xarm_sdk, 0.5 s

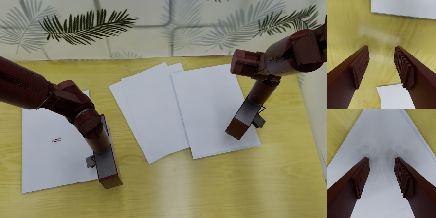R 443 -253 35, 1 6 -100, -80 59 3, 34. L 332 115 37, 1 -2 -100, 97 25 0, 32. Camera 62 -17 893, 46 -2 -89, -4 -100 0
right.set_servo_cartesian([442.6, -252.9, 35.3, 178.5, 3.4, -126.5])
right.set_gripper_position(311)
left.set_servo_cartesian([331.7, 114.6, 37.4, 179.8, 1.1, 104.3])
left.set_gripper_position(299)

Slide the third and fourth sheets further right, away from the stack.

right.set_servo_cartesian([427.7, -240.7, 36.0, 178.9, 3.3, -116.1])
right.set_gripper_position(305)
left.set_servo_cartesian([337.8, 87.4, 37.8, 179.8, 1.1, 105.8])
left.set_gripper_position(297)
